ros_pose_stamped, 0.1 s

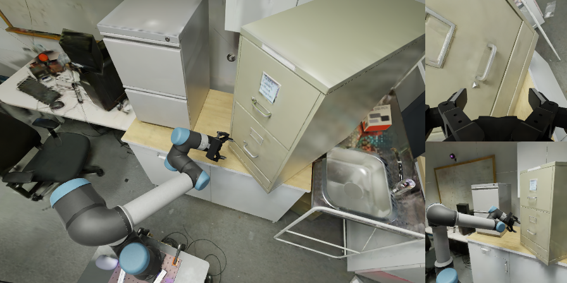R 574 -228 270, 43 -65 -63, -75 14 -65, 85. Camera 20 -354 1150, 53 20 -82, 35 -94 0
pose: {position: {x: 0.5740, y: -0.2280, z: 0.2704}, orientation: {x: -0.498, y: 0.753, z: -0.430, w: 0.000}}
gripper: {position: 0.0849}

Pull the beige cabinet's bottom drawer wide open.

pose: {position: {x: 0.5839, y: -0.2493, z: 0.2623}, orientation: {x: -0.404, y: 0.779, z: -0.478, w: 0.034}}
